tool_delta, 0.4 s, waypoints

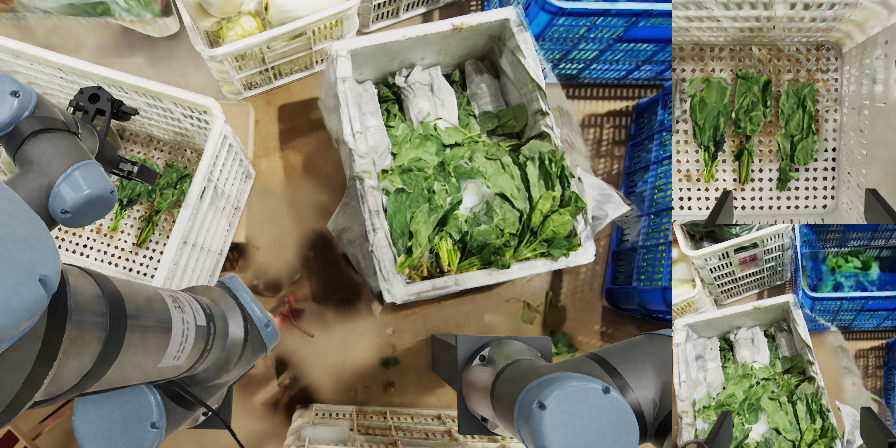R 350 321 217, 2 88 47, 100 -1 -3, 88. L -399 754 214, 0 100 0, 96 0 -29, 87. Camera 1092, -1 99 16, 100 1 0

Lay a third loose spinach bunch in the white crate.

L462467376500500500499
